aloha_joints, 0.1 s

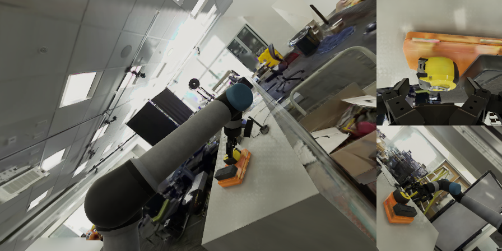R joints -191 -47 59 -79 -48 58, 740 158 91, -15 71 -69, -98 -21 0, 85. Camera 295 -435 386, 54 84 -7, 52 -40 -75
[-3.336, -0.826, 1.027, -1.381, -0.846, 1.018, 1.00]

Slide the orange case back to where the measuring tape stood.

[-3.269, -0.713, 0.726, -1.224, -1.054, 0.714, 1.00]
